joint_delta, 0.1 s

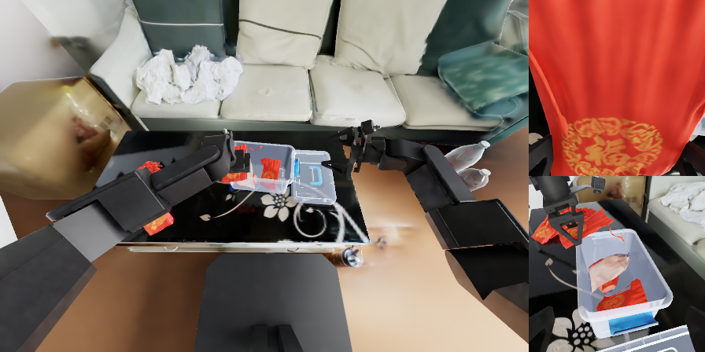R joints -19 32 13 -77 -37 67 20, 543 -166 289, 31 91 -29, 95 -33 0, 99. L joints 35 -27 -61 95 51 57 -74, 534 135 191, 18 -8 -98, 3 -100 9, 85. Torso joints 140. Base. Camera 217 27 696, 50 1 -86, 0 -100 -1

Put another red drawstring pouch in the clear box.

L516516489478504489501496 B500500499
